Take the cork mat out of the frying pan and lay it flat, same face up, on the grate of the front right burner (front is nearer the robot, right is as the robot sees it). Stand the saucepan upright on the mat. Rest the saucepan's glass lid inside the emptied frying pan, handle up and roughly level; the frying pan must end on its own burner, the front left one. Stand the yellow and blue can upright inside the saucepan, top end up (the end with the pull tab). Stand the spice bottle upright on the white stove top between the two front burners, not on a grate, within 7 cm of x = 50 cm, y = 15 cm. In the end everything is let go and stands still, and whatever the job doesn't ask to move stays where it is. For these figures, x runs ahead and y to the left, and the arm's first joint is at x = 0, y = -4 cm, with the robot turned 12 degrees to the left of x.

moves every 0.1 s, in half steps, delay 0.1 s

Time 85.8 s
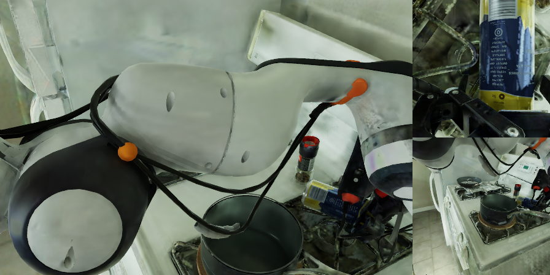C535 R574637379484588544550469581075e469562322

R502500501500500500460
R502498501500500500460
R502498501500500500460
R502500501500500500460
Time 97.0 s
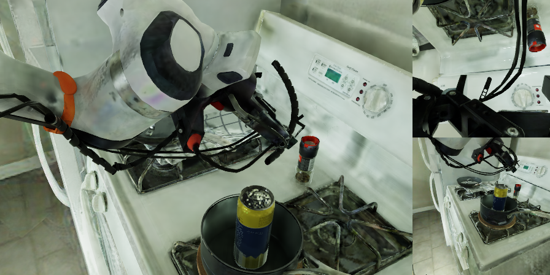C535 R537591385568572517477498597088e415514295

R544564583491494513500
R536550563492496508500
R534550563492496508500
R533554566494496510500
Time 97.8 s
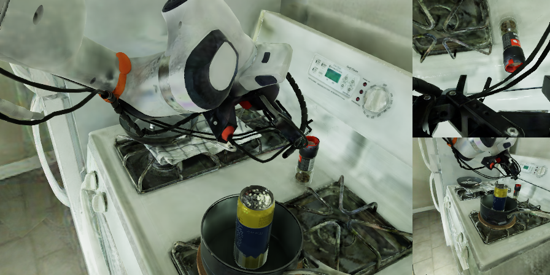C535 R545606403558579518473498596088e424521318

R520538542494498508500
R517534537494498508500
R511532530494498508500
R507528525494500508500
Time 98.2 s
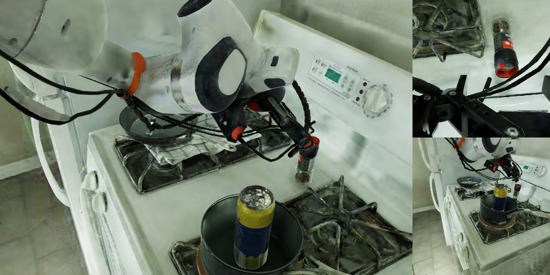C535 R549609409556580518472498596088e428525324

R503526520494500508500
R503524518494500508500
R500524516494500508500
R500524516494500508500
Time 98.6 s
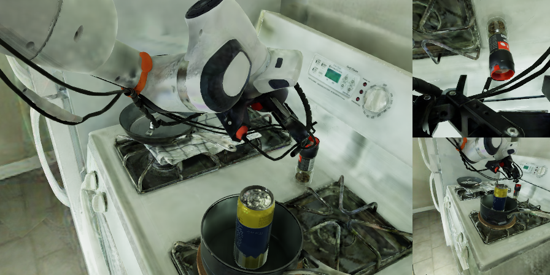C535 R550612411555581518471498596088e429527327

R499522513494500508500
R496518509494500508500
R495514505493500506500
R493512504495500505500
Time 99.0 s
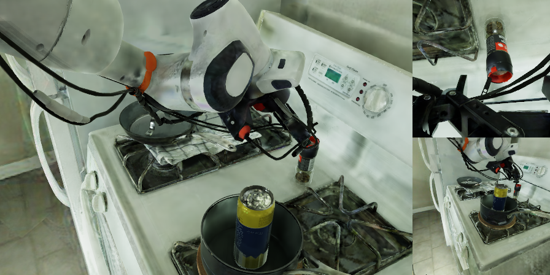C535 R551613413555582518471498596088e431528328

R492512502495500505500
R490512503495500505500
R492510502495500505500
R497508503
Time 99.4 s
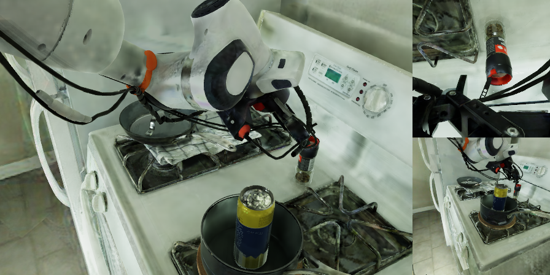C535 R550614413553583517471499596088e431529328

R499504502
hold
hold
hold
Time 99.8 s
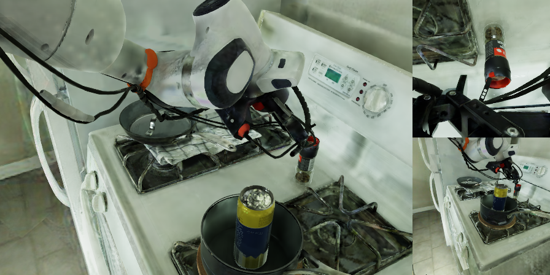C535 R550614413552584516471500596088e431529329

hold
R513520503500500500478
R529540506500500500478
R529536506502500499481
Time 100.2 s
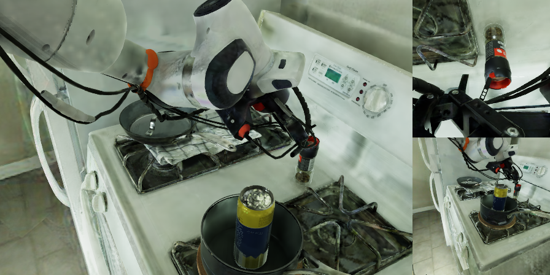C535 R550616413552584516471500596075e432530330

R534542511501500498492
R536540517
R535538519
R528526517
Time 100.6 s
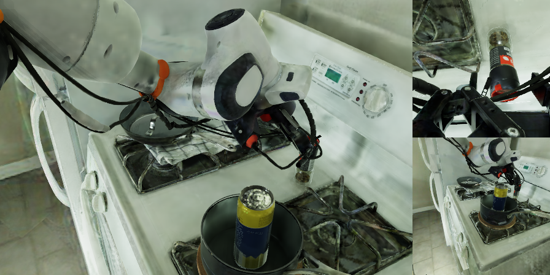C535 R554623413551585514472501596066e435534332

R525520516
R523516514
R520514513
R520514513
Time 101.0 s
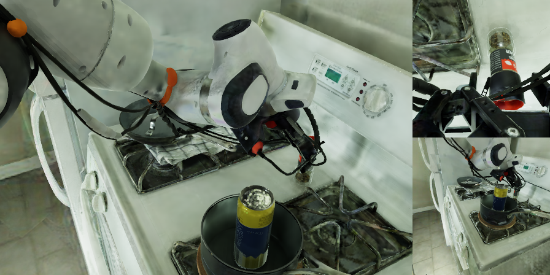C535 R557627414551585514472501596066e438537335

R520514511
R518512512
R518512512
R516508512
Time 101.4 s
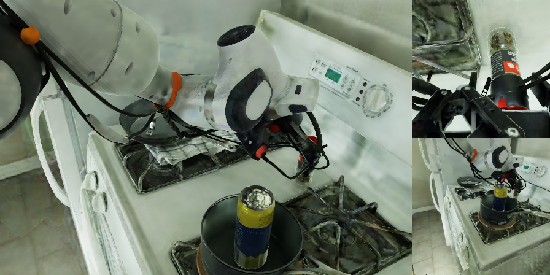C535 R559629415551585514472501596066e439539336

R511504511
R509500510
R507498509
R506496507
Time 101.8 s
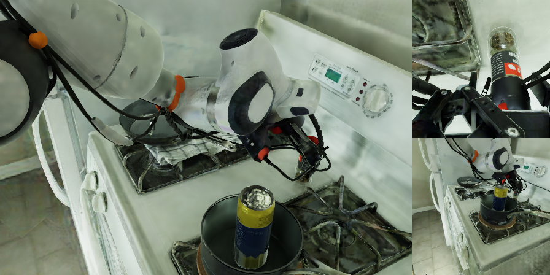C535 R560630415551585514472501596066e440540337

R504496507
R504498505
hold
hold
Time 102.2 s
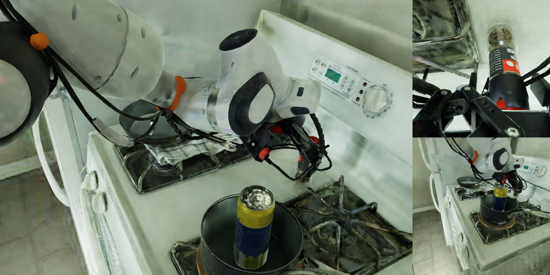C535 R561630416552584516471500596066e440540337

hold
hold
R498500499500500500460
R498500499500500500460
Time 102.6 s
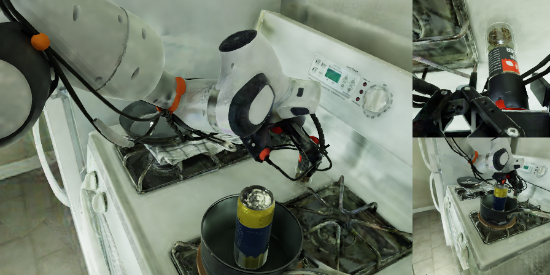C535 R561630416553583516471500596062e441540337

R498500499500500500460
R498500499500500500460
R498500499500500500460
R497500497500500500460
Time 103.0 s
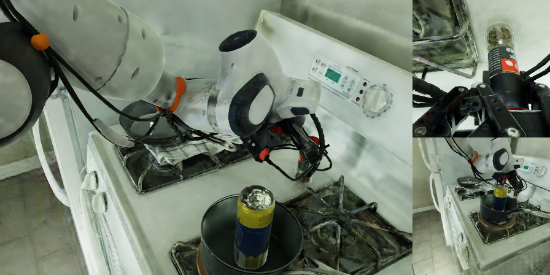C535 R561630416553583516471500596040e441540337

R497500497500500500460
R497500497500500500460
hold
R497500497
R497500497
R497500497
R497500497
R497500497
R497500497
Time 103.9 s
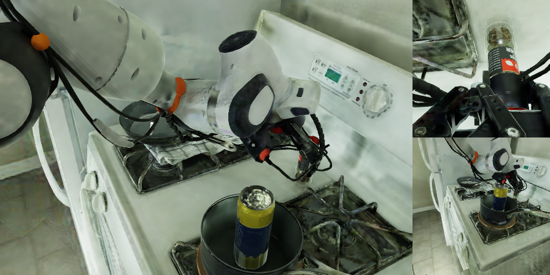C535 R561630416553583517471499596040e440540337

R497500497
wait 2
R496474493
R494446487
R491420482
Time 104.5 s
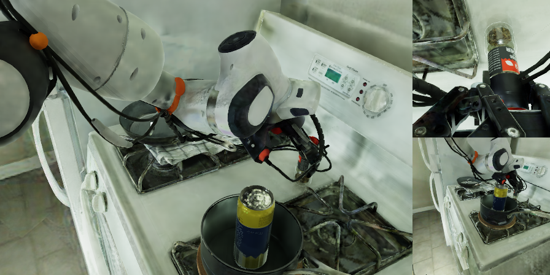C535 R560629416553583517471499596040e440538335

R487402477
R464414467
R439436459
R435460462
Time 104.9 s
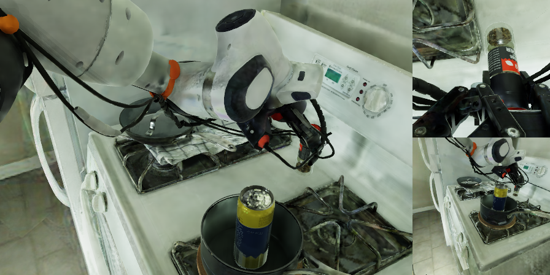C535 R557618413553583517471499596040e436533331

R422476459
R418482459
R413482458
R438480470
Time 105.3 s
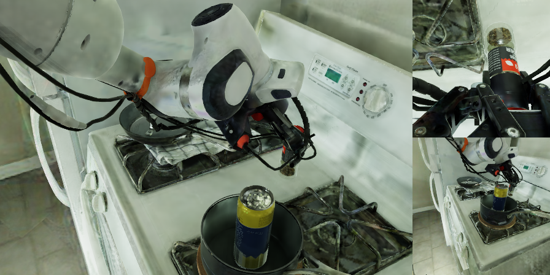C535 R545617407551584515470501595040e429526325

R434478473
R430478472
R421478470505502496490
R411478473505502496490
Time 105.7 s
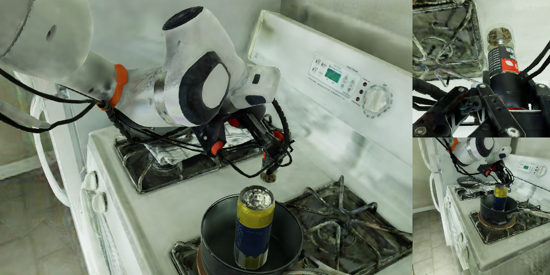C535 R534618402551585515470501595040e423521318

R408476476505502496490
R409474478505502496490
R437474484505504496490
R439474482505504496490
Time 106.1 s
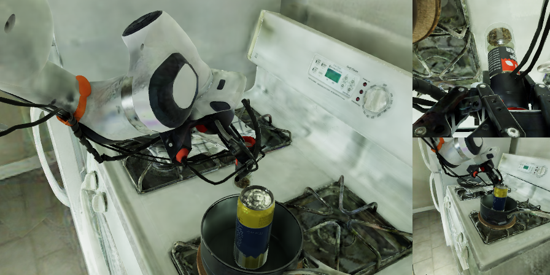C535 R520618400551584516469501595040e418517309

R438474480503504497490
R425474477503504497490
R446472484501506498490
R441470483503506497490
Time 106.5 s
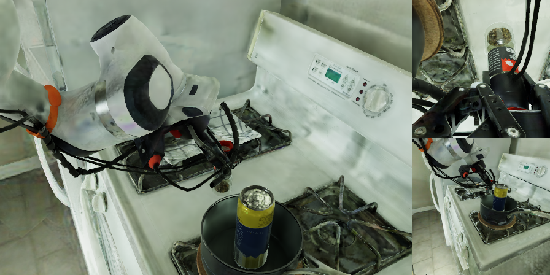C535 R509619397551585517469500595040e415515301

R437470482503506495490
R431474482503506495490
R434488481501506496490
R443500483503506495490
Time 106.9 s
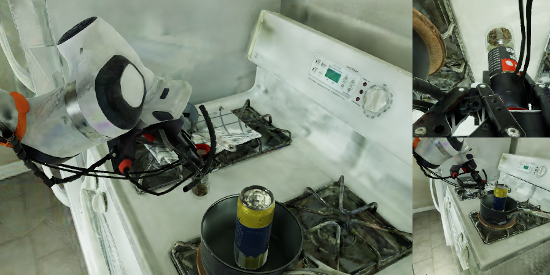C535 R497619394550585516469500595040e411513295

R472496487503506495490
R490506493503506495490
R506510498503504495490
R512512505503504495490
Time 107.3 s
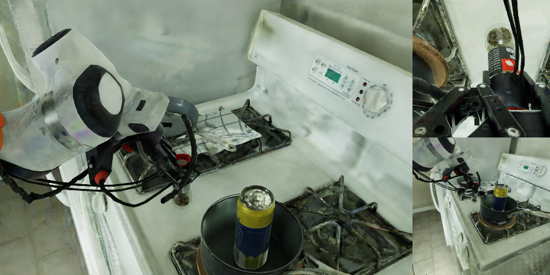C535 R490624391550585515470501595040e410513291

R515504510505504495490
R520504513505504495490
R523504516505504495490
R526506518505504495490
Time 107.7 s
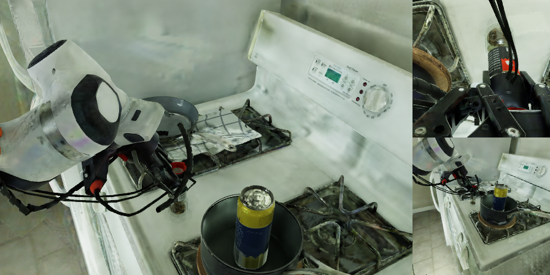C535 R489627390550585515470501595040e410513292

R526506518505504495490
R524506518505504495490
R524504518505504495490
R524502518505504495490
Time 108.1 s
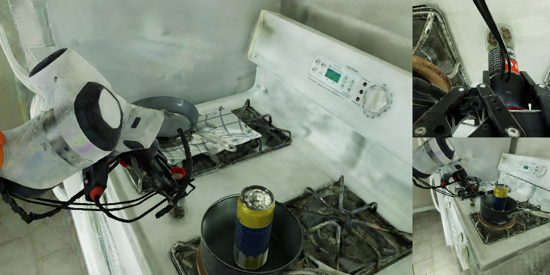C535 R488629390550585515470501595040e410513293

R524502518505504495490
R523502516503504495490
R523502516503504497490
R523502516
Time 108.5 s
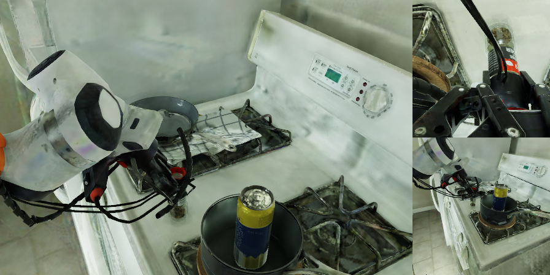C535 R489630390551584516470500595040e410513294

R523502516
R523502514
R523502514
R518502514
